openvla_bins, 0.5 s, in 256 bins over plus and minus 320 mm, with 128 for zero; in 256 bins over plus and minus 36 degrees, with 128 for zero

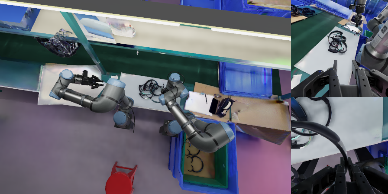R 193 1 1282, -10 49 87, 91 39 -12, 10. L -383 -121 1190, 87 10 48, 18 84 -51, 34. Camera 1429, 0 -27 -96

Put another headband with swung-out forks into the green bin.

184 132 120 129 123 112 1 183 121 142 164 77 179 98
